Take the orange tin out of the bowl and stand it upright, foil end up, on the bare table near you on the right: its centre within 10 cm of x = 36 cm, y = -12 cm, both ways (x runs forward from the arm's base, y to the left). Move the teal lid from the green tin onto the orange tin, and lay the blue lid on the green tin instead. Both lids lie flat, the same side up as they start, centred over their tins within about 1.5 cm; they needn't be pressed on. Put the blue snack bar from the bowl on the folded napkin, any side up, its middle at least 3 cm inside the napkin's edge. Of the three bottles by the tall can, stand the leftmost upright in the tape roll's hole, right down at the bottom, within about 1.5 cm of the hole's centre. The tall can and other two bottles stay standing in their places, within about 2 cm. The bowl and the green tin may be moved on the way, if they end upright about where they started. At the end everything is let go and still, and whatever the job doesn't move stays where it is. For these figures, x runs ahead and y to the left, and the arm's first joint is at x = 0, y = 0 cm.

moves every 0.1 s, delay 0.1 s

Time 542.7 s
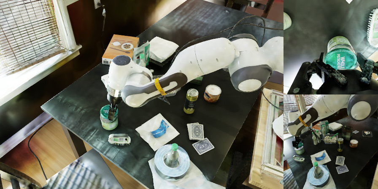C547 R466717423480598503486500401086e591617403

R568458511500509498490
R576458512500510499490
R563467510500508499490
R562469509500508500490
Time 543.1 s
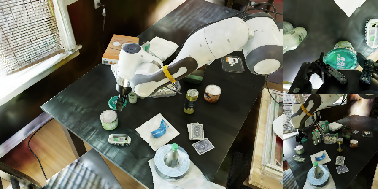C547 R478707428482598504478500402086e597598401

R560471508500508500490
R561472510500509501490
R552476507500508501490
R553476508500508502490
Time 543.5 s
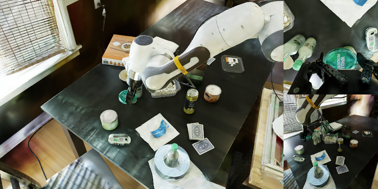C547 R491700432484599506471501404086e605584400

R555477509500508502490
R560477511500508502490
R553480509500507502490
R554481509500506502490
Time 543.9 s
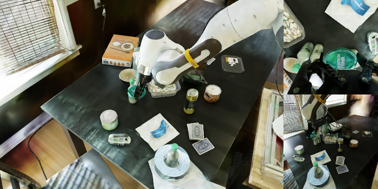C547 R501696435484599507465501406086e611577399

R556482509500507502490
R561483511501507501490
R553485508500506501490
R554486507500506502490
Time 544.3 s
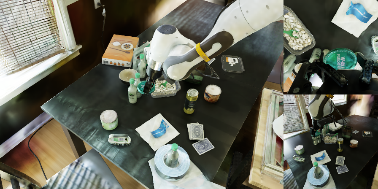C547 R512693439485599508459501409086e618570400

R555487507500506502490
R560488509500506502490
R552489506500505503490
R553490505500505503490
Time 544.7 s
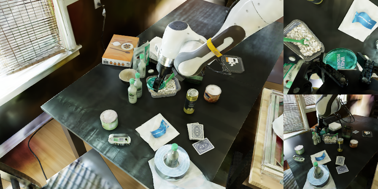C547 R524691443486599509454502411086e625564400

R555491505499506503490
R559492506499506503490
R551493503499505503490
R552494503499505503490
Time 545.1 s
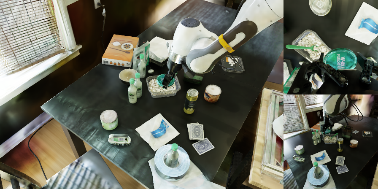C547 R535690448487599511449503414086e633560402

R553495502499505503490
R557496503499506503490
R549497500498505503490
R549499499498505504490
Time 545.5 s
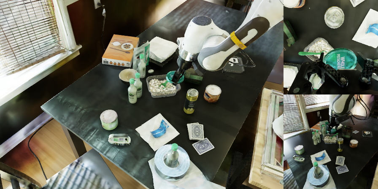C547 R547689452488598513445504417086e640556404

R550501499498505504490
R555503501498506504490
R547502499497505504490
R548504499497505504490
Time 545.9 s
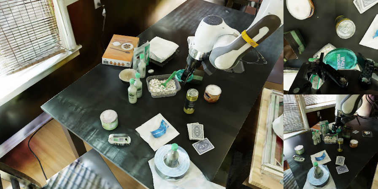C547 R559690456489598514441505420086e647554406

R548506499497506504490
R552509501498507504490
R544508498498505504490
R543510497497505504490
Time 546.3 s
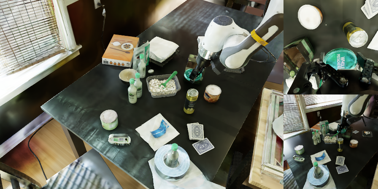C547 R571693460490598515436505424086e653553408

R543513496497506505490
R547516498498507505490
R540514496498506504490
R539517495498506504490
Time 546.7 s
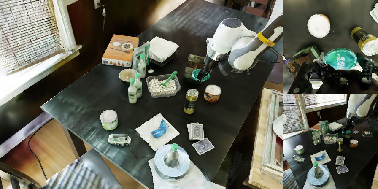C547 R582697464491598515431505428086e656552410

R538519495498506505490
R539523497498507504490
R535521497498505504490
R531522497499504503490
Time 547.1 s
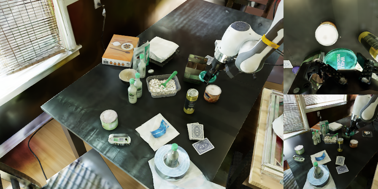C547 R592702465490598515426503432086e656553412

R527522497499504503490
R525521498500503502490
R523520498500502501490
R522517499
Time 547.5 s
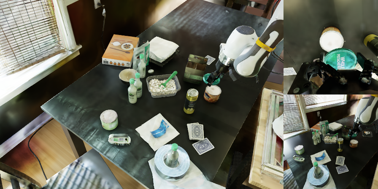C547 R598708466490599514423501436086e651554413

R520513499501501501490
R519510499
R519508499501501501490
R518507498
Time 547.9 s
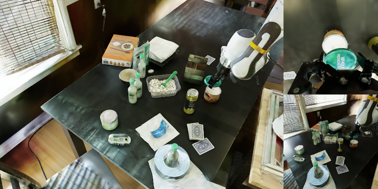C547 R600712467490599513422501438086e648555415

R519507499501501501490
R517505498
R515503498
R513501497
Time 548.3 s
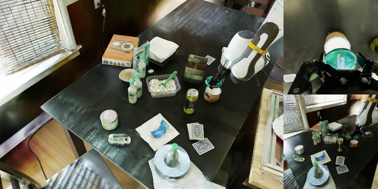C547 R602714467490599513421500438086e647556417

R512500497
R512499497
R512499497
R511499497
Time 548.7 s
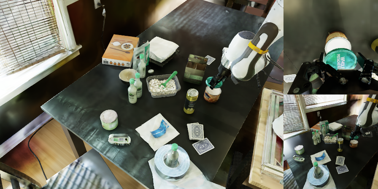C547 R602714467490599513421500438086e647556417

R507498497
R503497498
R500497499
R499496499
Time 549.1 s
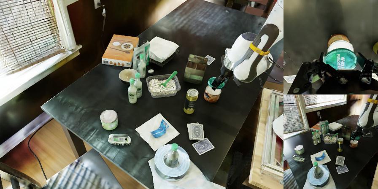C547 R605715467490598514421501438086e647556417

R499496499
R499497499
hold
hold
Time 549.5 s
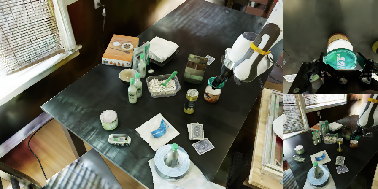C547 R605714467489598515421500438086e648556417

hold
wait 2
R498511498
R496519496
R496523497
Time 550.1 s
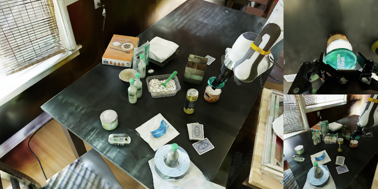C547 R604714466489598514422500438086e648556417

R497527500
R497528502
R495526503
R494522504
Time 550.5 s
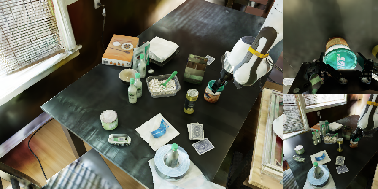C547 R605718464489598514422500437086e644558420

R493520504
R493519505
R493519504
R493519504
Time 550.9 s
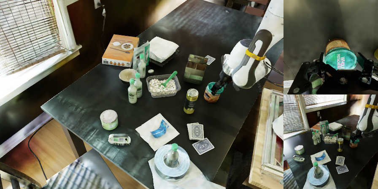C547 R605722464490599514422501437086e641560424

R493519504
R493516503
R493513503
R493511503
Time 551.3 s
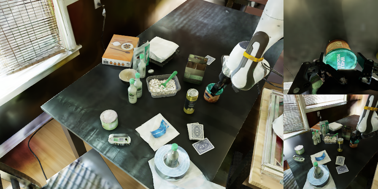C547 R605724465490599514422501437086e639562426

R493509503
R493509503
R494509503
R495509502
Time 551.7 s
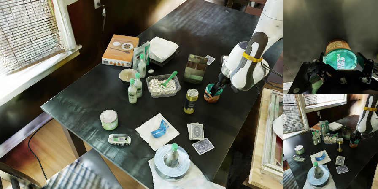C547 R604725465490598514422501438086e638563427

R497507501
R498504501
R499504500
R499504500
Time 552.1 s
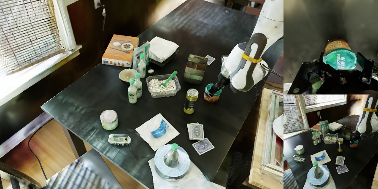C547 R603726465489598515421500439086e637564428

R499504500500500500514
R499504500
R499504500
R499504500
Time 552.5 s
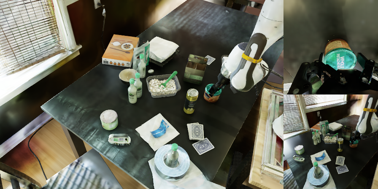C547 R603726465489598515421500439088e637564428

hold
hold
R500497500
R500496500
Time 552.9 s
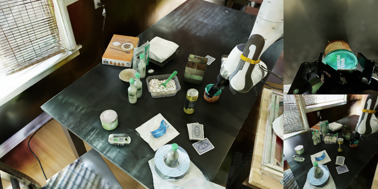C547 R603728465489598514421500439088e636565429

R500496500
R500496500
R502485497
R504474494
R506462494
R510454493499499500500
R509445506498496499500
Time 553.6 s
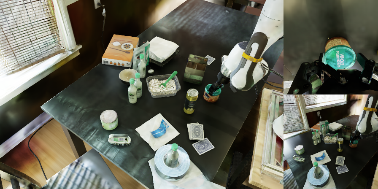C547 R603723466488598516421500439088e640562426

R507440518498493498500
R504436530497489498500
R502435537497488498500
R500441545496487498500
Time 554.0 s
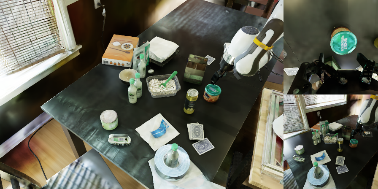C547 R604707474488598515425501434088e653554416

R497447551496486497500
R497462551496487497500
R497474548496489497500
R496484544496490497500
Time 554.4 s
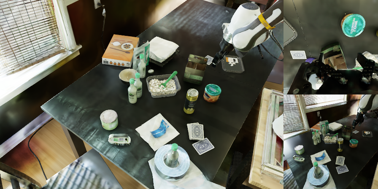C547 R603691491488598513433502426088e662552413

R497494531496492497500
R496500533496492497500
R495502536496492498500
R495502543496492498500
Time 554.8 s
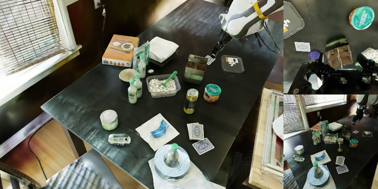C547 R602686503489599512439502421088e659553416

R495503535496494498500
R494505537496493498500
R493507539496492498500
R492508544496491498500
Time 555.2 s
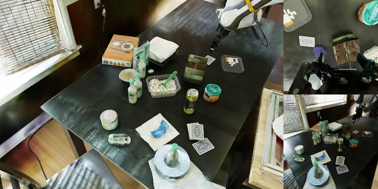C547 R602686513489599511443503418088e654555421

R492508536496493498500
R491514536496492498500
R490519536496490498500
R489523540495489499500
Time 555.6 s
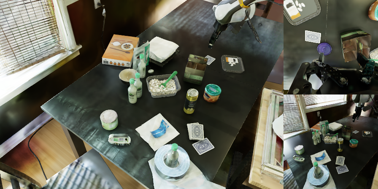C547 R602687526491599510449504414088e647560429

R489520532496491499500
R488527530496491499500
R487533528496490500500
R486538528495489500500
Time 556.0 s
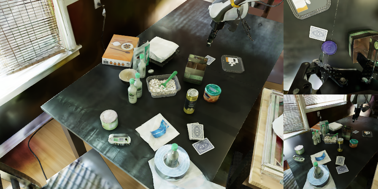C547 R602692535493599508454504411088e642566436

R488532522495491500500
R489536520496491500500
R488540517496491501500
R487543515496490501500
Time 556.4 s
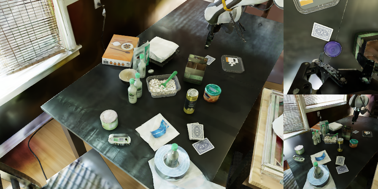C547 R602702542494600506461504408088e637574444

R488537512497492501500
R488535510497493501500
R488531507498493502500
R488527506498494502500
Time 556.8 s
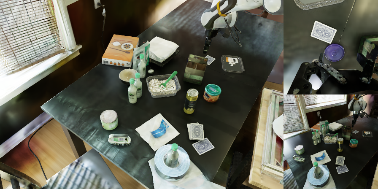C547 R601713545495600503467502405088e634581450

R489524505499495502500
R489520505499495502500
R489517504499496502500
R489515504500496503500
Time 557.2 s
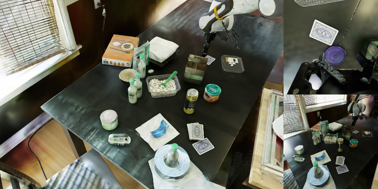C547 R601719546496600502470501405088e633585453

R489514503500496503500
R490514503500496503500
R490514503500497502500
R490512503500497502500
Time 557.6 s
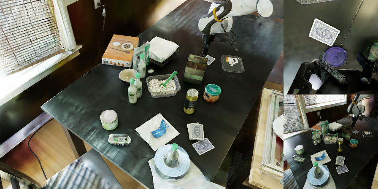C547 R601722547496600502472501404088e633587454

R490509502500497502500
R490506502500498503500
R490505501500498503500
R491504501500498503500
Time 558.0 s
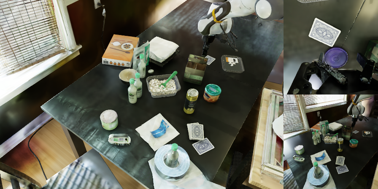C547 R601723547496600502472501404088e632589455

R491504500499498502500
R492504500
R495503500
R497502500
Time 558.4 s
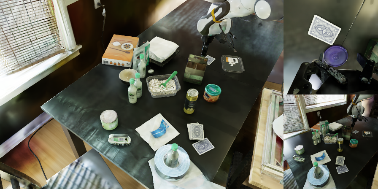C547 R599724547494600502473500404088e632589456

hold
hold
R500498498
R501498497
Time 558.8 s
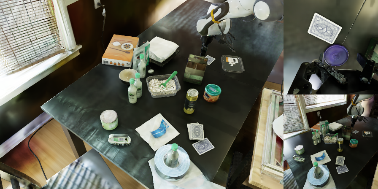C547 R598725548494600502474500403088e632590456

R501499497
R501499497
R501498498
R501498499
R501498499
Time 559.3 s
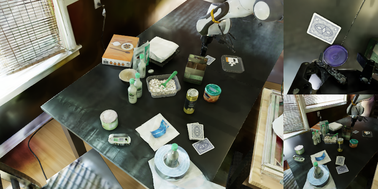C547 R598725547494600501474499403088e632590456

R501498499
R501498499
hold
hold
hold
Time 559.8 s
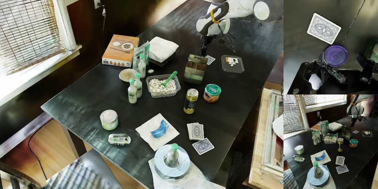C547 R598725547494600501474500403088e631591456

hold
R501507500
R501516500
R501525501
R502534503
R501539505
R499539509
R497532512503499502500
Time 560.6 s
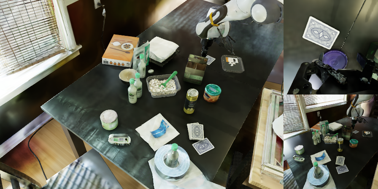C547 R600731545496600499473498404088e630594457

R494528513503499502500
R493525513503499503500
R493520513503499503500
R491515513503499503500
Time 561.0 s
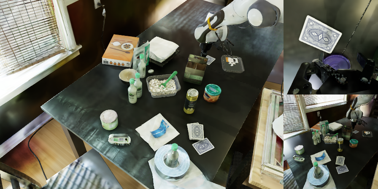C547 R599737546496600499474498404088e629598459

R489511513503500503500
R488508513503500503500
R487507512503500502500
R487508511502500502500
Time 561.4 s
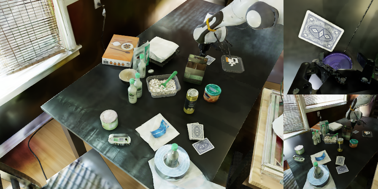C547 R597738547495600500474498403088e629600460

R487508510
R490509508
R493509507
R495509505
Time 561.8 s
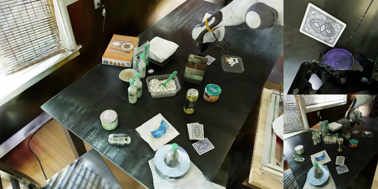C547 R595738549494600501475499403088e628601460

R496509505
R496509504
R496509504
R497508504
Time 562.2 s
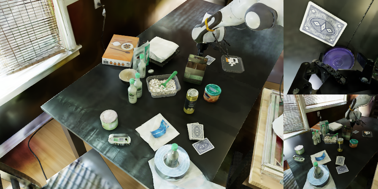C547 R594739549494600501475499403088e628602460

R499506504
R500504503
R501504501
R501503500
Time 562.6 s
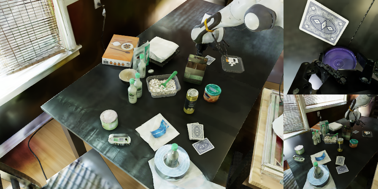C547 R593739550493600501474499403088e628603461

R502503499
R502503499
R502503499
R502498499
R503493499
R507491498
R510489497
R512488496
R511488496
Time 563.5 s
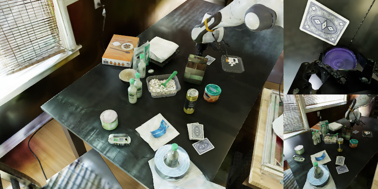C547 R594739550493600501473499404088e629603461

R513488494
R513488493
R513487492
R513486492
